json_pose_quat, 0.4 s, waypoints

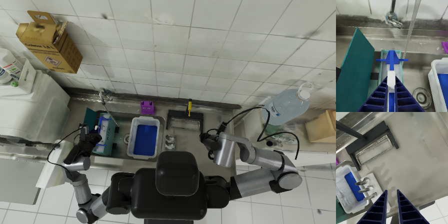R 246 -198 423, 36 1 -93, -51 -84 -20, 18. L 336 463 297, 85 -2 -53, -2 -100 1, 12. Camera 53 12 1326, 37 0 -93, 2 -100 1
{"right": {"position": [0.246, -0.198, 0.423], "rotation": [0.055, -0.942, 0.281, -0.175], "gripper": 0.018}, "left": {"position": [0.336, 0.463, 0.297], "rotation": [0.006, 0.874, -0.006, 0.487], "gripper": 0.012}}

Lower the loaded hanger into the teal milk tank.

{"right": {"position": [0.246, -0.198, 0.422], "rotation": [0.056, -0.942, 0.281, -0.175]}, "left": {"position": [0.336, 0.462, 0.291], "gripper": 0.000}}
